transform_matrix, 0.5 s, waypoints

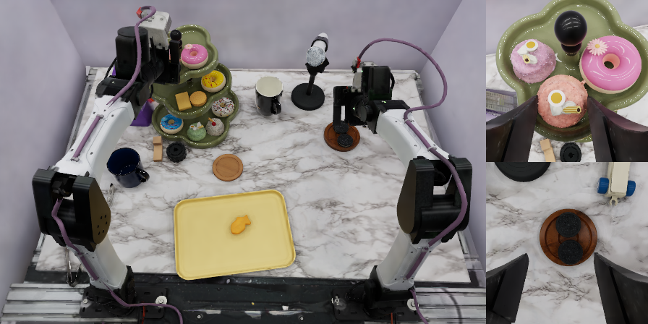R 477 -276 131, 71 4 -71, 5 -100 0, 75. L 520 210 281, 91 -19 -38, -21 -98 -1, 55. Camera -165 16 955, 51 0 -86, 1 -100 0
right matrix: 0.704 0.052 0.708 0.477 0.038 -0.999 0.036 -0.276 0.709 0.001 -0.705 0.131; gripper: 0.075
left matrix: 0.366 -0.206 0.907 0.520 -0.084 -0.979 -0.188 0.210 0.927 -0.008 -0.376 0.281; gripper: 0.055

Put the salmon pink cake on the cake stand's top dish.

right matrix: 0.704 0.054 0.708 0.477 0.038 -0.999 0.039 -0.276 0.709 0.000 -0.705 0.131
left matrix: 0.366 -0.207 0.907 0.520 -0.085 -0.978 -0.189 0.210 0.927 -0.008 -0.376 0.281; gripper: 0.068
